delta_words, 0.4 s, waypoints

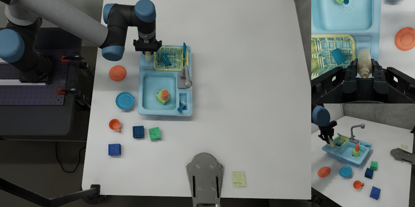R -38 913 542, 0 100 0, -100 0 4, 25. Camera 1095, 0 96 29, 100 0 0

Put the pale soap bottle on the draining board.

R left 1 down 6 away 6 ccw 1 close 25
